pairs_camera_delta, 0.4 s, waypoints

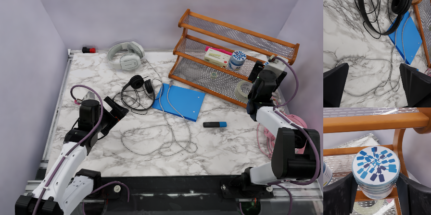R 442 -145 937, 53 -68 50, 85 45 -28, 60. L -180 37 927, 23 -37 90, 68 -60 -41, 89. Camera 961, 0 -50 -87

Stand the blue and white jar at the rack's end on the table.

R: position x=-27 y=+86 z=-35 rotation rx=-1.4 ry=+5.2 rz=+15.1 grip=-16 | L: position x=+0 y=+0 z=+0
